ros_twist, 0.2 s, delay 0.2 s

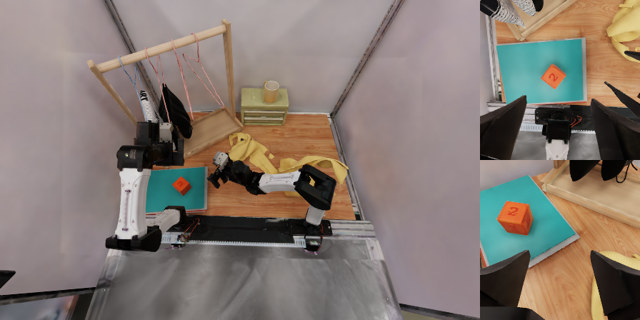R 220 152 151, 45 86 -25, 89 -46 1, 87. L 190 304 300, 60 1 -80, 0 -100 0, 87. Camera -195 11 954, 51 2 -86, 3 -100 -1

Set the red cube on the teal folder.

finished: true
